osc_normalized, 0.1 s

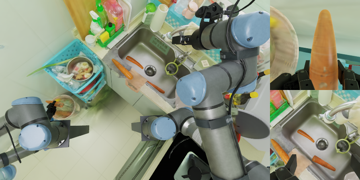R 370 -361 1271, 49 2 -87, 1 -100 -2, 88. L 262 499 422, 88 -21 -44, 43 -6 90, 45. Camera 34 -57 1748, 25 -15 -96, -6 -99 14

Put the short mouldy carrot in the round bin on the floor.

[0.000, 0.000, 0.000, 0.000, 0.000, 0.000, -1.00, -0.007, -0.016, -0.228, 0.138, 0.096, -0.105, 0.90]
